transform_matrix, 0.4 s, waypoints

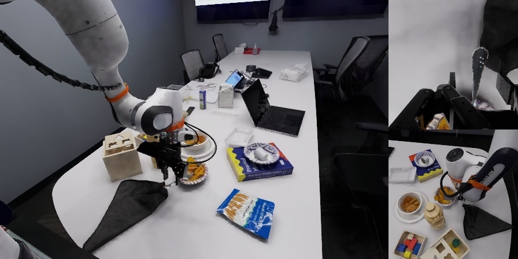R 446 -80 90, -18 0 -98, 13 99 -3, 55. Camera 22 -399 620, 77 38 -52, 41 -91 -6
matrix: -0.975 0.128 -0.183 0.446 0.131 0.991 -0.003 -0.080 0.181 -0.027 -0.983 0.090; gripper: 0.055

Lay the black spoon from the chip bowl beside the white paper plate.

matrix: -0.975 0.139 -0.174 0.455 0.137 0.990 0.025 -0.079 0.176 0.001 -0.984 0.060
